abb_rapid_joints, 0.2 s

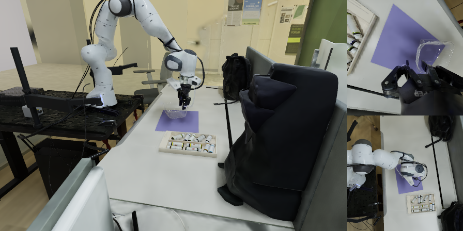R joints -13 25 9 -124 6 141 -45, 526 -22 108, -13 13 -98, -54 82 18, 42. Camera 682 -1194 570, -16 90 -41, 98 18 0
MoveAbsJ [-13.4,24.7,8.9,-124.1,6.5,140.8,-44.7], vmax, fine, tool0;
g_MoveTo 42.3;

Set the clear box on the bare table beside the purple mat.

MoveAbsJ [-13.5,24.2,10.2,-124.9,8.9,142.3,-44.0], vmax, fine, tool0;
g_MoveTo 42.2;
